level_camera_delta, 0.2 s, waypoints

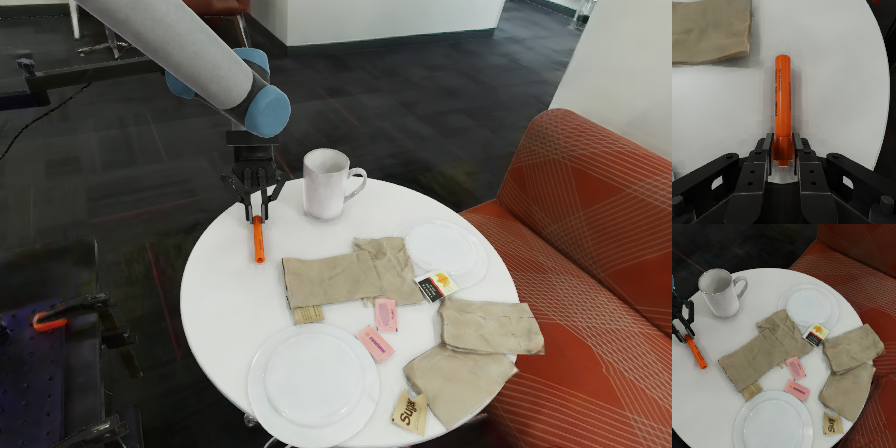R -114 547 624, 9 83 -55, -98 -1 -18, 16. Camera 577, 5 67 74, 100 -8 0

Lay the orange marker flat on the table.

R500499500500500500519
